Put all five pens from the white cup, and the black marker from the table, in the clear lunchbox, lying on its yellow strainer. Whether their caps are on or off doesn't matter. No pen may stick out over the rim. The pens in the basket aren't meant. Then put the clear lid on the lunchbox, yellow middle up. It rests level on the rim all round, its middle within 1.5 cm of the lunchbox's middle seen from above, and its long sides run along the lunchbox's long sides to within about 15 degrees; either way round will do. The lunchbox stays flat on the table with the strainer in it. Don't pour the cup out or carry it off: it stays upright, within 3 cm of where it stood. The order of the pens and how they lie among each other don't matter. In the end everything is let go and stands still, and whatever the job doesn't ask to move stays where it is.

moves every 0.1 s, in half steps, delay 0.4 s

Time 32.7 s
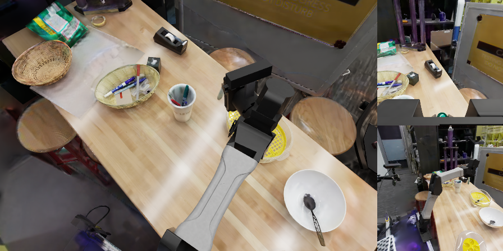C565 R525640347470522593595494532016

R589546507516514508500
R555564510510508503500
R526562511508504498500
R506552509510500495500
R501540510512498491500
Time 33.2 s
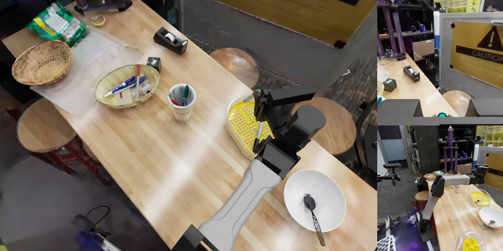C565 R547645344484511598599499517016

R500538507512498491500
R498540503511496490500
R500536488510496492500
R500528477507496492500
R505530465503498495500
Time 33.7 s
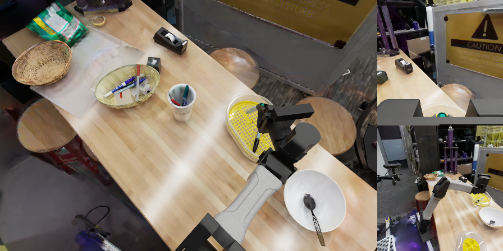C565 R551662344485511598599502515016

R505542456
R507560453488504504500
R505572454480504506500
R501568456470504503500
R498562457463504499500
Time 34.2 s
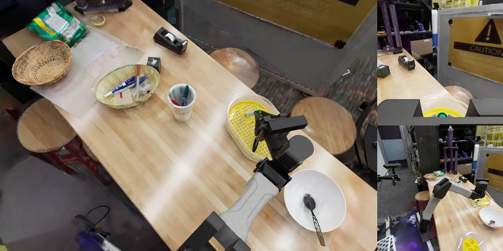C565 R550667339482506598598498518016

R494550459456502495500
R495532462451502492500
R500522469457502490500
R500516477461502491500
R503506488475502492500
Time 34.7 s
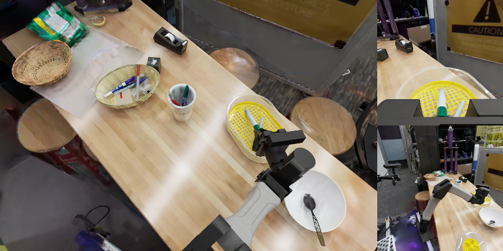C565 R552681331484522596599504516016

R503498499485502493500
R501500505491500495500
R501502505493500496500
R502502508496500495500
R502502508496502495500
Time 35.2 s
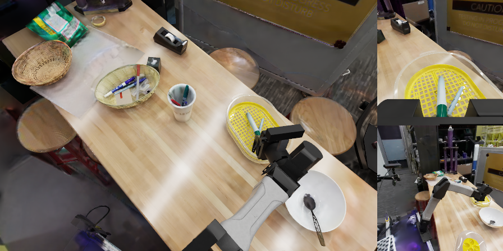C565 R553682328485539591599503515016

R502500508496502495500
R502502508
R502500508
R503500507
R503500502
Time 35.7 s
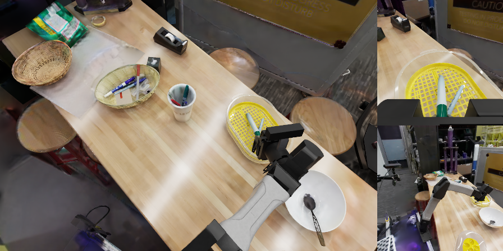C565 R552683327485541590599503515016

R504498500
hold
hold
hold
hold
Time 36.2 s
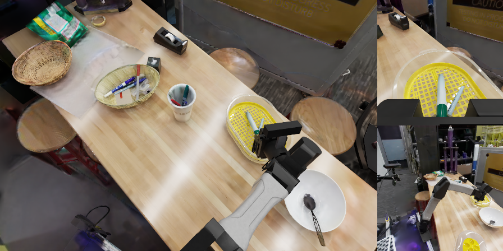C565 R552683328486542590599502515016

R503498499500500500514
R503498499500500500510
R500498500502500501505
hold
hold
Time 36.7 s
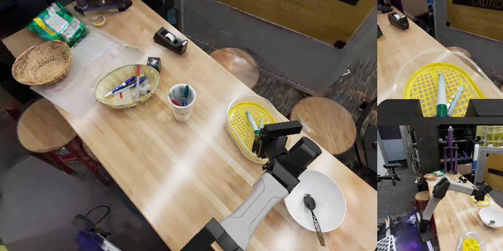C565 R553683328486542589599501515018

hold
hold
hold
R496488500503498499500
R494480499505498499500
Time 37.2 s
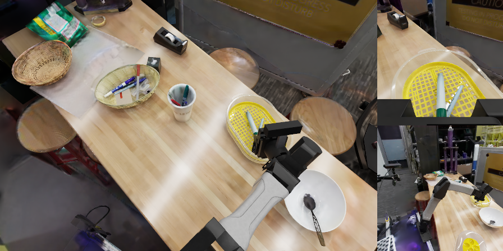C565 R553683328486543589599501514026

R492460493508498498500
R491440488509498496500
R470414489509498494500
R451390489507496492500
R415392498500492496500
R384406509492488498500
R364426520486486501500
R358438522482486503500
R368442513481490505500
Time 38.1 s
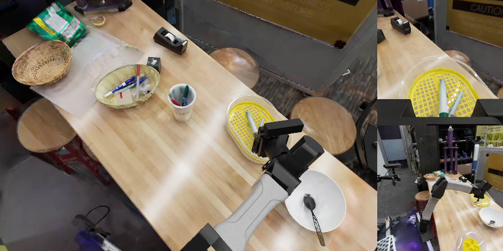C565 R549673327486540591599498516026

R376442507481492505500
R379436506483492501500
R376432507484492500500
R384436514488492497500
R394448520492492498500
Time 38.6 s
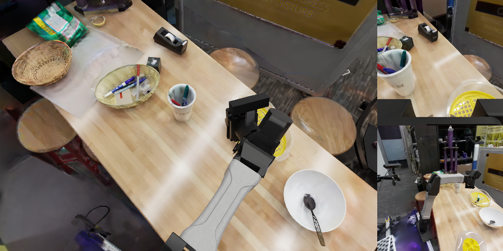C565 R525663335475546585596500529026

R429478520494496499500
R459510522496498500500
R484532511492502502500
R496540507490502501500
R501532503492502502500
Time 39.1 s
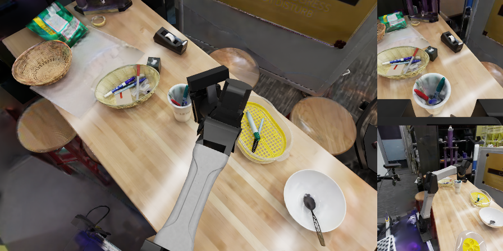C565 R498649342466549580592498540026

R502522501495502501500
R502518501
R502516501
R502514501
R502514501
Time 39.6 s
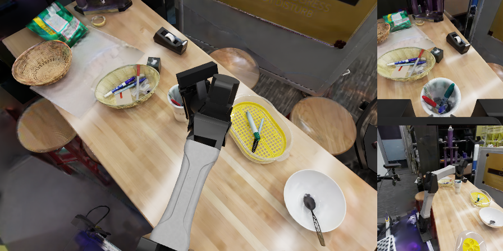C565 R496652343465551579591500541026

R502514501
R502510501
R502506501
hold
hold
hold
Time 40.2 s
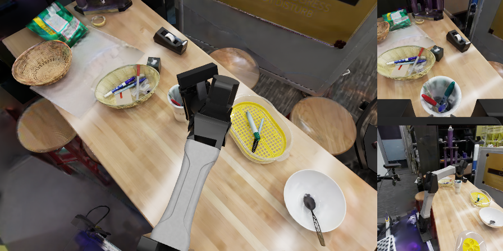C565 R496654343465552578592501540026

R502498504502504497494
R506496509504510493494
R507494511505512491500
R500490512508514486500
R494482513510514483500
R494476506511512486500
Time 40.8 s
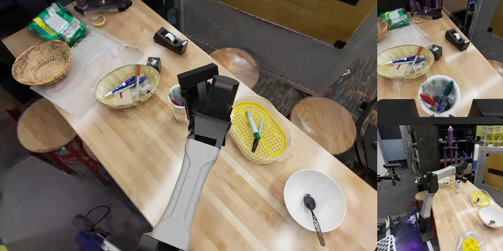C565 R497656343467552579592500538017

R493464503513510487500
R500500500500500500500
R500500500500500500500
hold
R496498500
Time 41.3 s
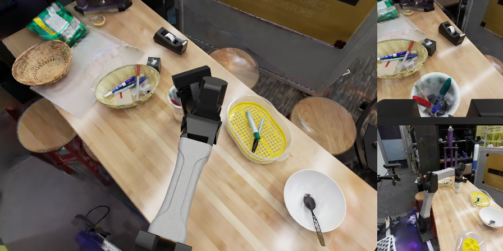C565 R496662346476556579595495532020

hold
hold
R499498495499498502500
R496498491496498502500
R496490488
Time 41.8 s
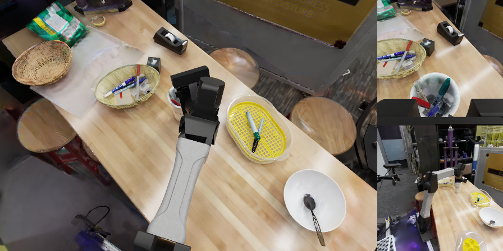C565 R496662346476556580595495532020

R495484485493498503500
R500462493501502503500
R506440501506506501500
R503430502519514504500
R503428499526522507500
R497446486532526510500
R494444480536528510500
R488438481540528508500
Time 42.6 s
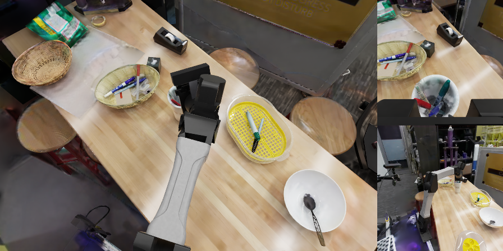C565 R496657347477554581595495530020

R486432489541526506500
R486438492536522506500
R490448489530518504500
R493460489522512502500
R491468488514506499500
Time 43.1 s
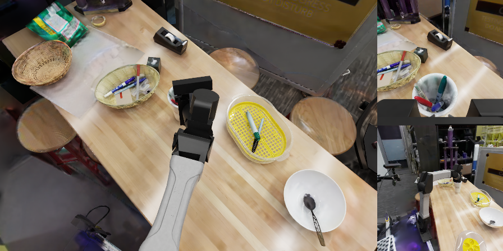C565 R494659342488544589599500513020

R492466490513502498500
R492462493511500497500
R494462491511500497500
R494462491510500499500
R494462491508500498500
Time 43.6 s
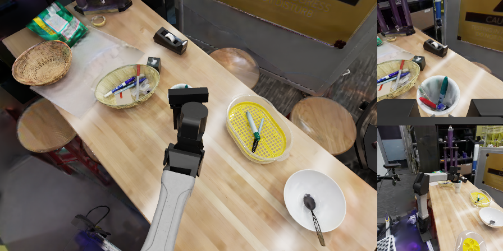C565 R493658341493538592600502507020

R492464490508498498500
R494468491508498498500
R497478493
R498494499
R499506502
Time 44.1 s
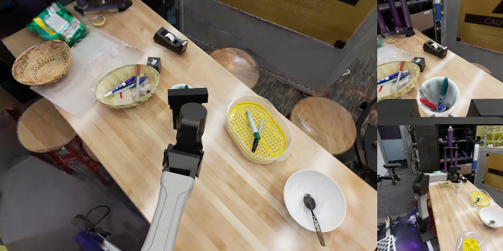C565 R492657341494536593600501506020

R499510502
R499510502
R499510502
R499510502
R499510502
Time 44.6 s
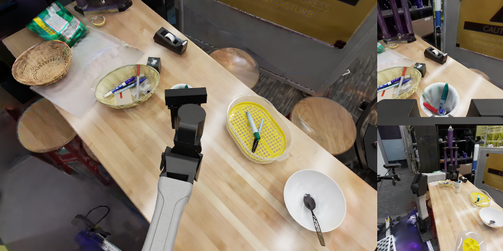C565 R492652340494532595600500506020

R499510502
R499510502
R499510502
R500508500
R500508500
R500506500
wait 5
R502500504
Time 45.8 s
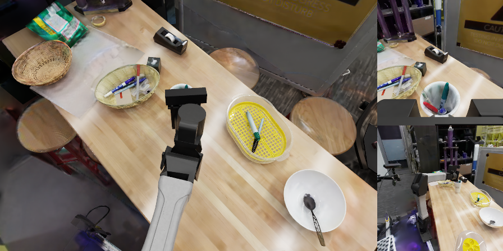C565 R492654340493533594600500507020

R504500509501502498500
R503500514
R506498518
R505492519
R504486521507504497500
R504478524509504496500
R503472525509504496500
R507470527512504496500
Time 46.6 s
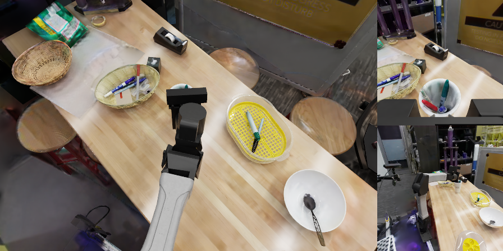C565 R492658341493536593600501507020

R508470529512504496500
R509466527514504497500
R508466529514504497500
R507466527514504497500
R507464527514504497500
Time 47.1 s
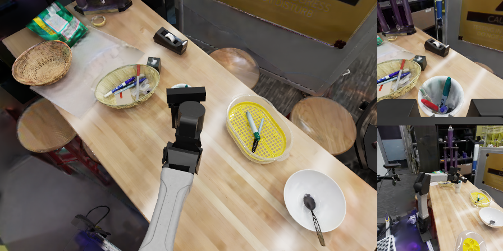C565 R491661344492538592600502508020

R507470527512504496500
R504476528511504497500
R505482526511504497500
R500500500500500500500
R500500500
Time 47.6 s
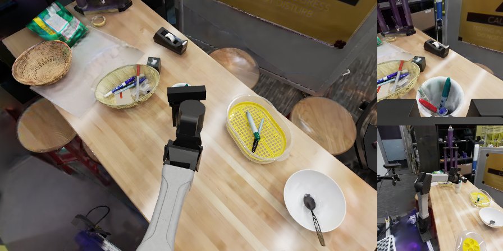C565 R492662346492536593600501508020

R501496498
R501496498
R501496498
R504494498501502498500
R505492499501504498500
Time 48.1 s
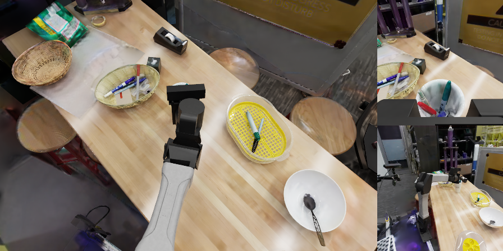C565 R491662347492535593600501508020

R505486499501506498500
R505482499504508498500
R506480501504506498500
R505478503504506498500
R506478506505504499500
R506480506504504498500
R506480506
R506480506504504498500
R506480506504504498500
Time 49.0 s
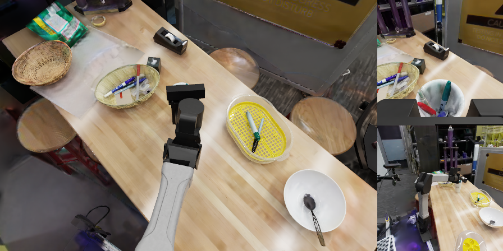C565 R491662347493535593600501508020

R506480506504504498500
R506480506
R504484505
R501492503
hold
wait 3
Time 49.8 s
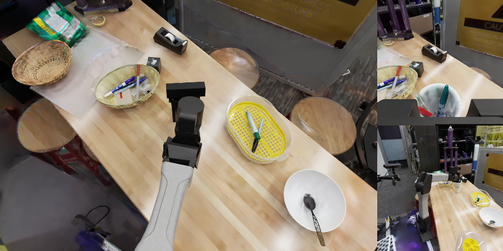C565 R492659348495533594600499506020

hold
R501500503502500501500
R500500507
R500504512
R500504516503498502500
R499504518
R499500521506498501500
R499496521507500500500
R497500520507500500500
R499504518506500501500
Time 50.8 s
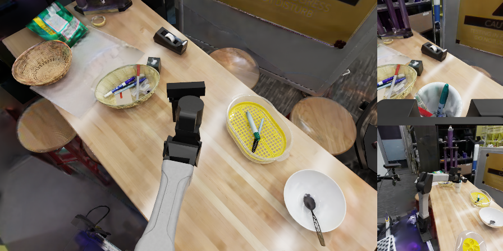C565 R492662349495535593600500506020

R500506516
R502504513
R501510510
R498514508502500501500
R498518508
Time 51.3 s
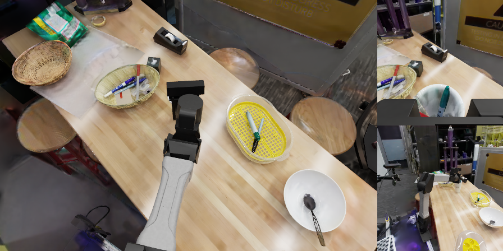C565 R492663352494534594600500506020

R500500500
R500500500
hold
hold
R500500500500500500495
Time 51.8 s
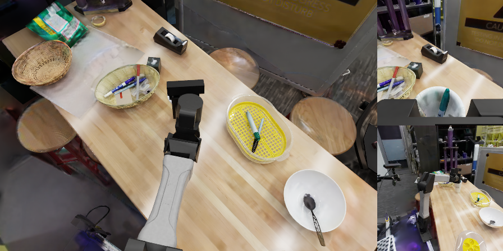C565 R492663353494532594600499507020

R500500500500500500495
R500500500500500500492
R501500498500500500494
R501500498500500500495
R501504498498500499496
R501504498
R501504498
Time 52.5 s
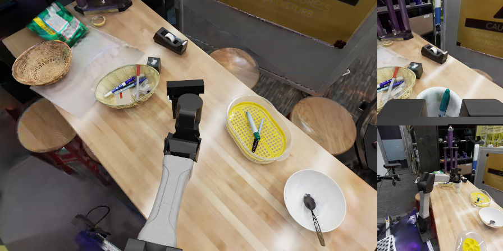C565 R492663353494532595600499507003

R501504498500500500505
hold
hold
hold
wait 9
R499502497497500501517
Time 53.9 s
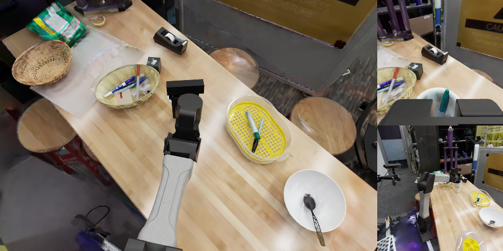C565 R492663353494532595600499507003

R499502497497500501517
R499500497497500501512
hold
hold
hold
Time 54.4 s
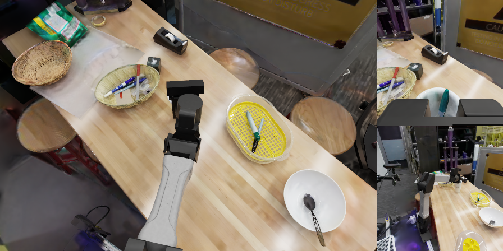C565 R492663353494532595600499507014

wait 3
R498502496
R499502495496500500500
R498496492
R499490490495500501500
R498482487495498501500
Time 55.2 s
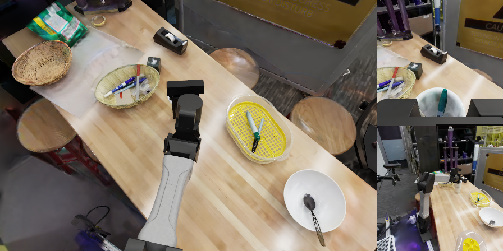C565 R492663353494532594600499506019

R495472485496496500500
R492464479494490499500
R491456473492486498500
R493454465488480497500
R498454461486476496500
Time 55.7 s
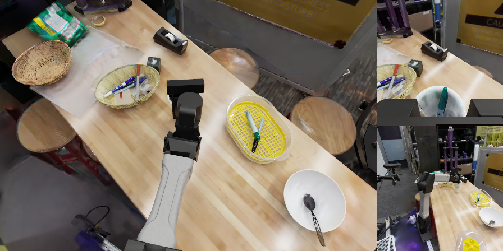C565 R492664352494537593600500506019

R503458464486476496500
R504464470487476494500
R501476482490480497500
R502490492490482497500
R505498503495488497500
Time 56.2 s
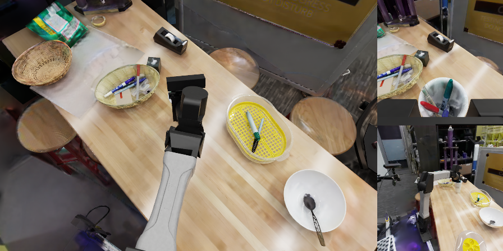C565 R491659345486548586599502515019

R509496512501494498500
R510490515507496497500
R507484519509498496500
R508480521512498496500
R507480523514498497500
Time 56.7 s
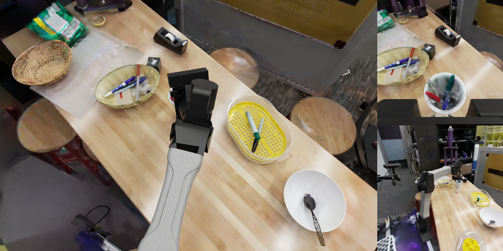C565 R492656341480555581597503522019

R507480523514498497500
R507480523514498497500
R507480523514498497500
R508482521511498497500
R506486518508498498500
R503490511
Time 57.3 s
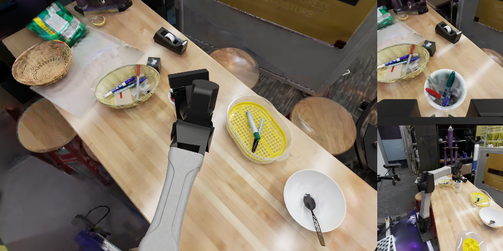C565 R492656341480556580597503523019

R501496503
hold
hold
hold
hold
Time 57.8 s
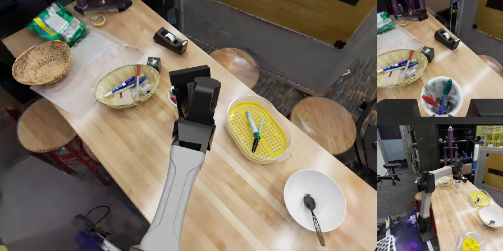C565 R493654344480552583597500524019

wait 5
R501502503500502500500
R500502507503504499500
R501508510
R501512514
R500516512
R500524512
R499532513497504501500
R500534512495504501500
R498538515495504501500
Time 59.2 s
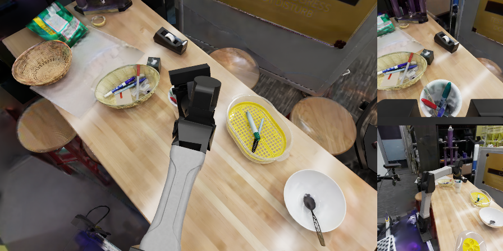C565 R493653345480550584597499524019

R496538514495504501500
R494534513
R492534514
R492534514
R492534514
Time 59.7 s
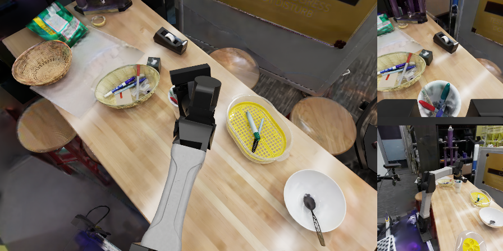C565 R494655346480550584597499524019

R492538514496504502500
R492538514496504502500
R493536512496504502500
R492536514495504501500
R492536514495504501500
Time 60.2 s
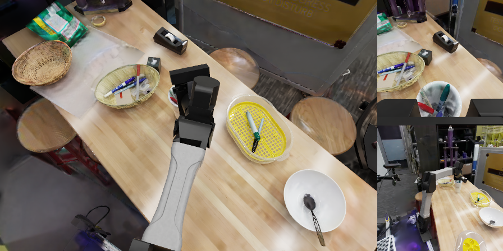C565 R494657348480550584597498524019

R492536514
R489536514
R491536511
R490538508495502501500
R491536506493502503500
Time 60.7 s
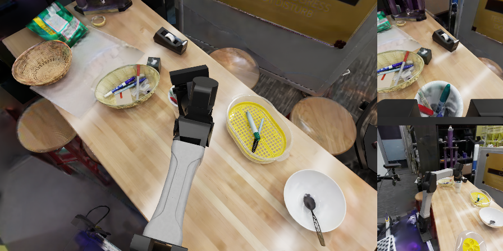C565 R493660350480550584597499524019

R491532506493502503500
R491528504495502501500
R491522504
R492520502
R492520502
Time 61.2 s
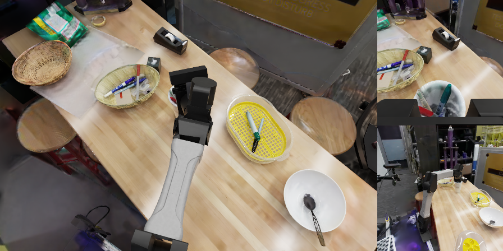C565 R493663351480551584597499524019

R492520502
R497518501
R500514500
R503512499
R502510497
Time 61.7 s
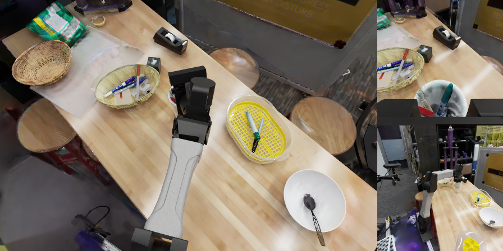C565 R492664351480551583597499524019

R502510497
R502510497
R500510496
R500510496
R500510496
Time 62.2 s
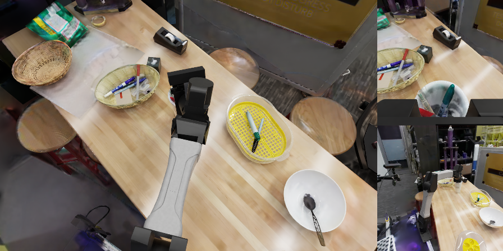C565 R492664352480551584597499523019

R500500500500500500500
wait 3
R500502500500500500495
R500502500500500500495
R498502499500500500492
R498502499500500500494
R498502499500500500495
R498502499500500500495
R498502499500500500495
R499502497498500499495
R499502497498500499505
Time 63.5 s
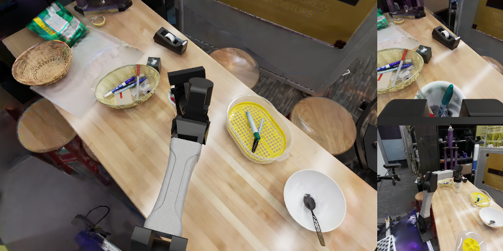C565 R492665352481551584597499522009

R499502497
R499502497
R498502496
R498502496
R498502496
